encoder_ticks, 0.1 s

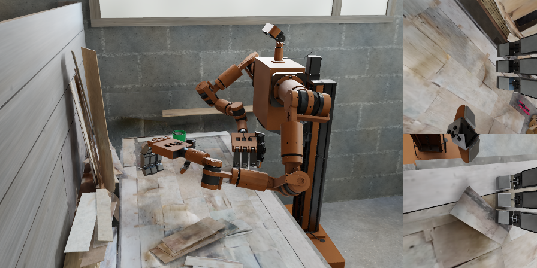R joints -38 95 -13 -101 -17 31 71, 127 125 32, -21 -24 -95, -83 -46 30, 63, tips -133 -47 136, -165 -119 129, -141 -146 123, -118 -174 116. L joints -98 -54 -89 97 -112 -45 -105, 523 289 119, -14 3 -99, 99 -3 -14, 78, tips -133 51 135, -170 140 127, -146 168 126, -118 191 115. Camera 564 1836 851, -10 -93 -34, -99 11 0
1611,3125,1901,894,1850,2398,2852,63,-133,-47,136,-165,-119,129,-141,-146,123,-118,-174,116,935,1436,1037,3147,770,1542,848,78,-133,51,135,-170,140,127,-146,168,126,-118,191,115

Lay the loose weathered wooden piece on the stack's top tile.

1613,3127,1900,901,1859,2393,2855,63,-132,-47,136,-164,-118,128,-141,-146,121,-118,-174,114,935,1436,1037,3147,770,1542,848,77,-133,51,136,-169,139,128,-145,168,127,-118,191,115
